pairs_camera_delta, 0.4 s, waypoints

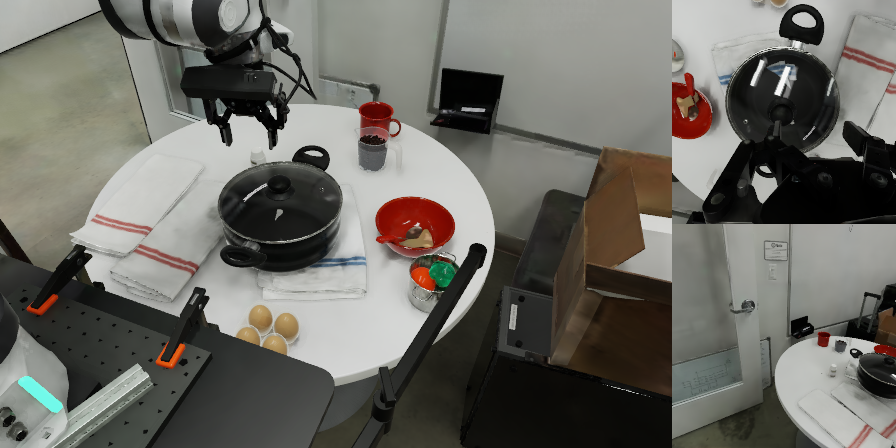R -150 -141 892, 1 74 67, -99 -9 11, 70. Camera 753, 1 -73 -68

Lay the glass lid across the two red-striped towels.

position x=+41 y=+22 z=+53 rotation rx=+0.2 ry=-0.9 rz=+0.0 grip=+1
